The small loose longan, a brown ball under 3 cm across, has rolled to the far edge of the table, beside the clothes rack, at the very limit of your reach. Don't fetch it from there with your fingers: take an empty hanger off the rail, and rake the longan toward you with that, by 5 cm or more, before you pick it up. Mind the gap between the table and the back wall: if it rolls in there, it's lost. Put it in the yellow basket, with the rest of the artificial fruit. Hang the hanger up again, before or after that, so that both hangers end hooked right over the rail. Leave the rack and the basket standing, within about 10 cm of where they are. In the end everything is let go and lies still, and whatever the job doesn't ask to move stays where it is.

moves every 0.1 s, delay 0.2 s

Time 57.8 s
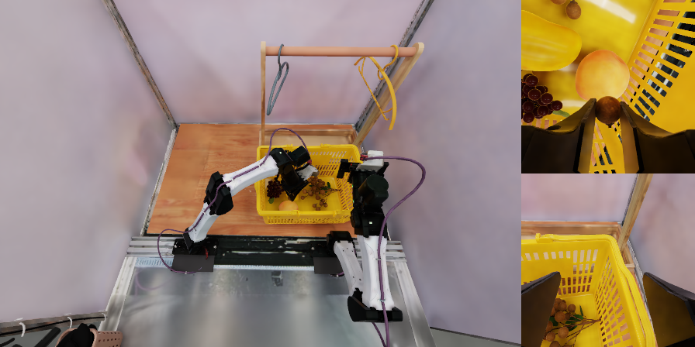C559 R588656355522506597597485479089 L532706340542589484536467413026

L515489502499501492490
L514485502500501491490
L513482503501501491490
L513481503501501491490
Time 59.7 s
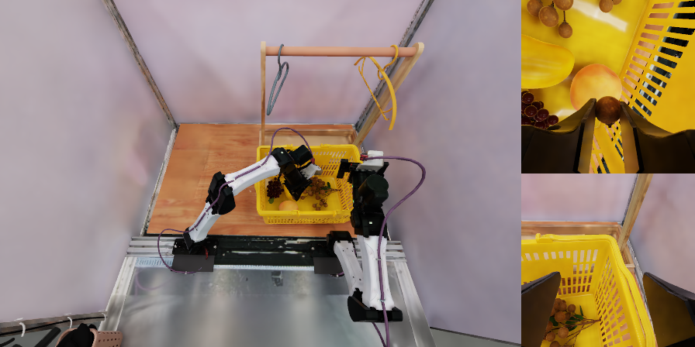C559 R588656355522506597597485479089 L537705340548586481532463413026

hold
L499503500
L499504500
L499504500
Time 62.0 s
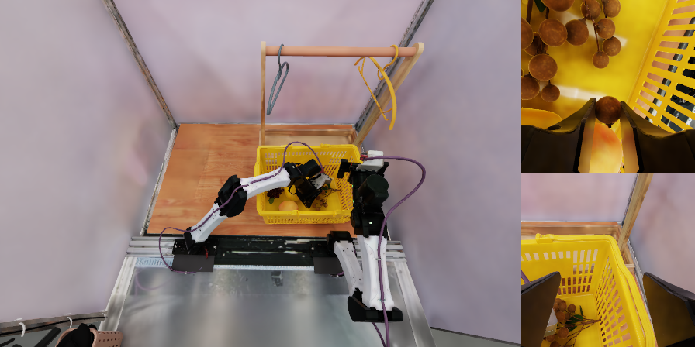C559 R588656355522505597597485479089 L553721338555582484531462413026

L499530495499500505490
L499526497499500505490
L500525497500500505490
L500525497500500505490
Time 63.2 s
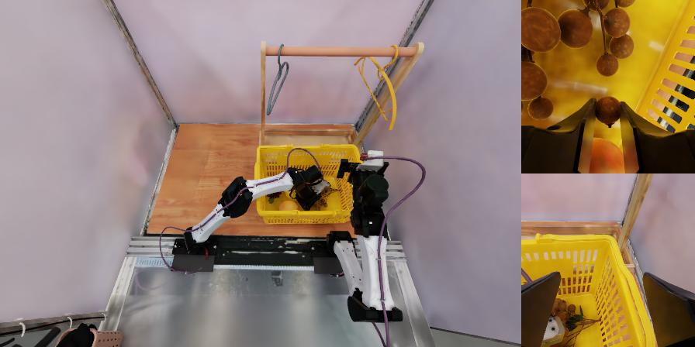C559 R588656355522505597597485479089 L553731336550585482533463413026

L501494502
L501494502
L501494502
L501494501
L501494501
L501494501501500499514
L501495501501500499512
L501495500501500499510
L501495500
L501495501
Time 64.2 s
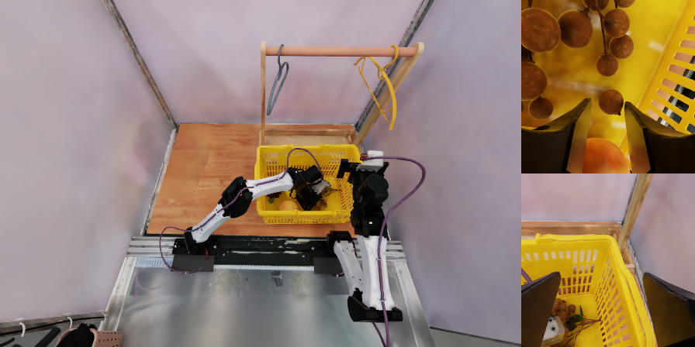C559 R588656355522505597597485479089 L553731336550585482533463413038

L501495501
L498491502
L494487503
L485475505
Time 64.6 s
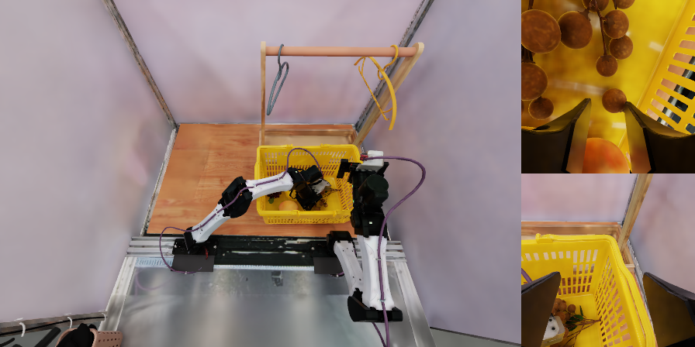C559 R588656355522505597597485479089 L553730336550585482532463413038

L477467505
L468460508
L462458509498500503500
L460459508499500503500
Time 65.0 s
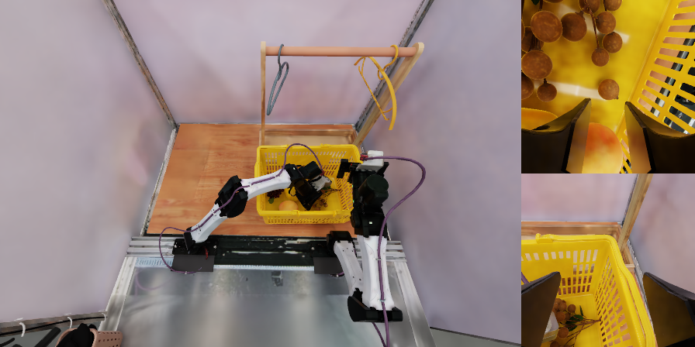C559 R588656355522505597597485479089 L551721338553583485531464412038

L461459505500500503500
L464454504503499501500
L466450505505498499500
L468446509509496498500
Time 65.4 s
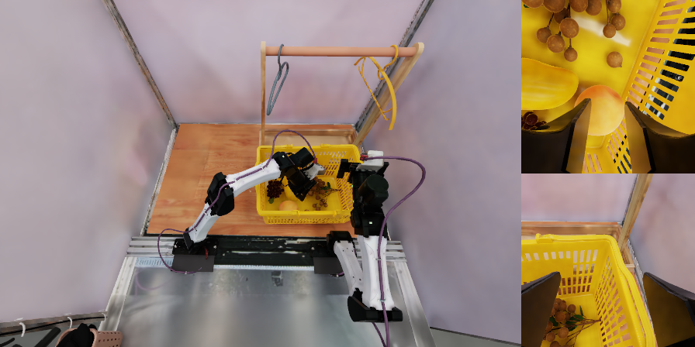C559 R588656355522505597597485479089 L542705342555583488532466412038

L470445514513495497500
L471446516515493496500
L471448517515493496500
L473454517514493497500
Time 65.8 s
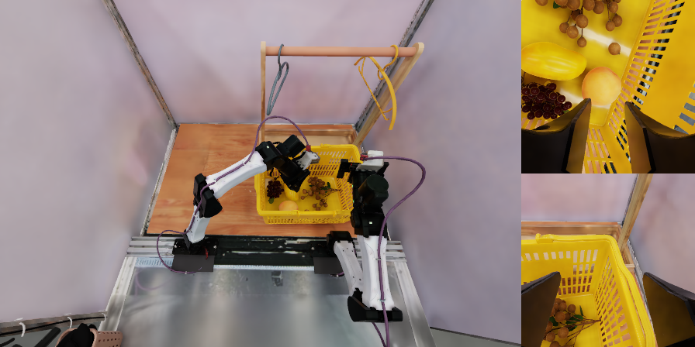C559 R588656355522505597597485479089 L534685345562579499533473410038

L476458518514493498500
L482473516510494500500
L486487512506495502500
L491502509502497504500
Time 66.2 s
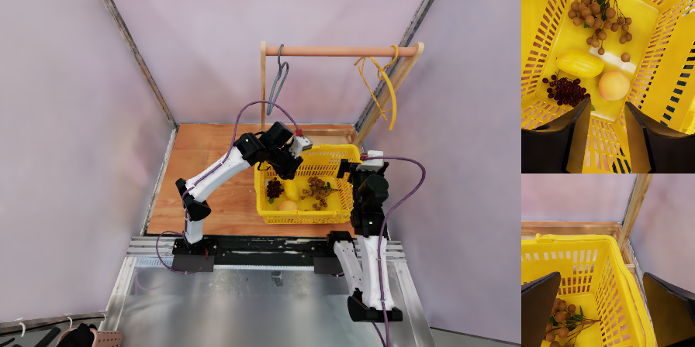C559 R588656355522505597597485479089 L527665349569571515537485408038

L495510507500498505500
L497513505499498505500
L499511504499499504500
L500512504499499504500
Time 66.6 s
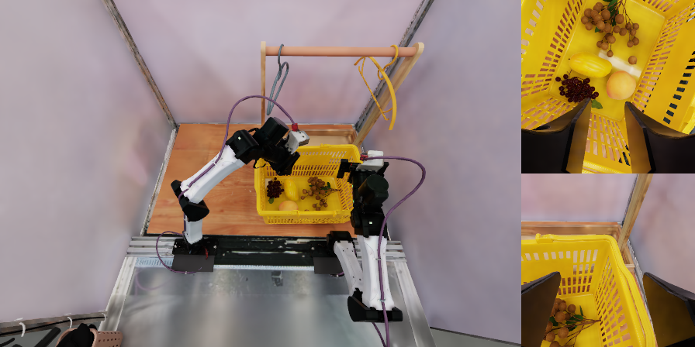C559 R588656355522505597597485479089 L524661350569570520539489409038

L501511504499499503500
L501511504499499503500
L502510504
L502510503
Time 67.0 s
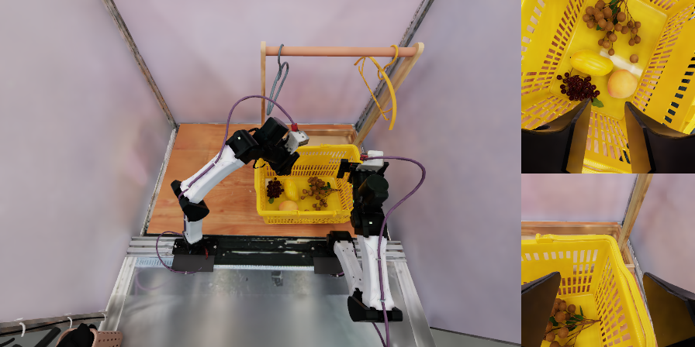C559 R588656355522505597597485479089 L524661351568571521539489409038

L502510503
L502508502
L501505501
L500503500
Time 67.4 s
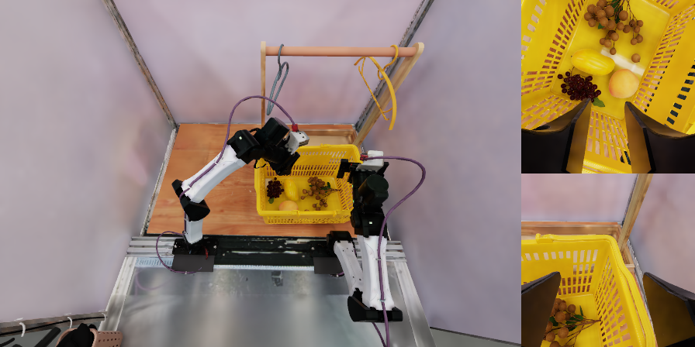C559 R588656355522505597597485479089 L524663351567572521540489409038

hold
hold
hold
hold
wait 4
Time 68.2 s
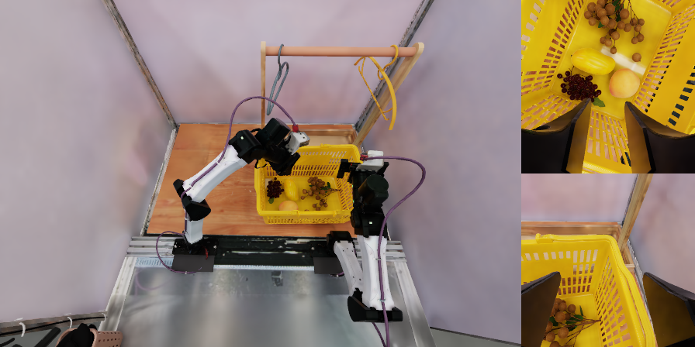C559 R588656355522505597597485479089 L524664352566572521540489409038

L500498499
L500497500
L500497500
L501497500
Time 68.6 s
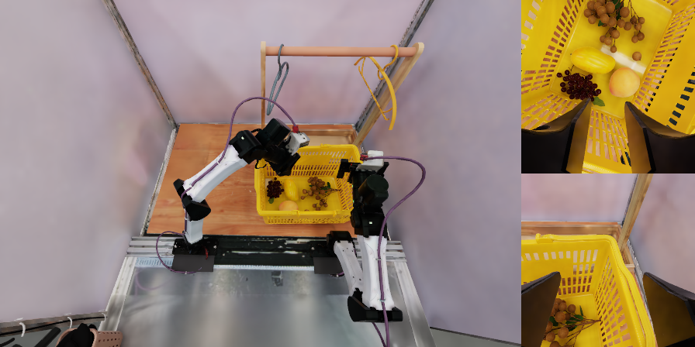C559 R588656355522505597597485479089 L524665352566573520540489409038

L501497500
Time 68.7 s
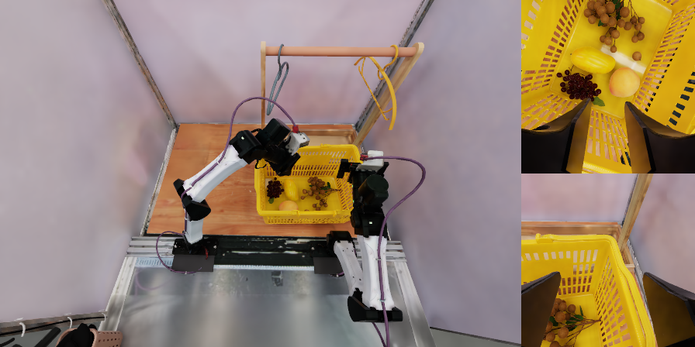C559 R588656355522505597597485479089 L524665352565573520540489409038

done
